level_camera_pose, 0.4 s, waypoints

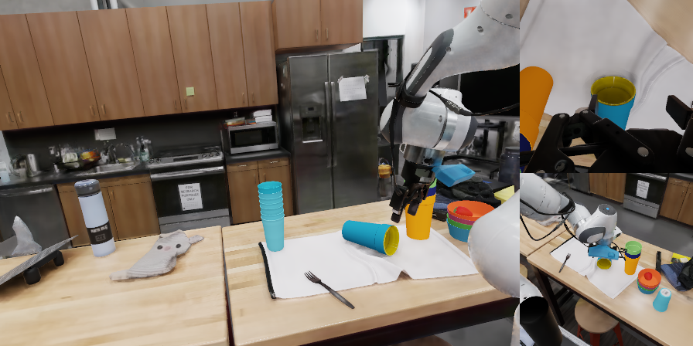R 356 364 753, -21 97 10, -78 -11 -62, 88. Camera 494, -3 25 97, 99 10 0
R589591438479597510422489438088

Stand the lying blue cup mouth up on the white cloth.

R577600459477596515423491437088
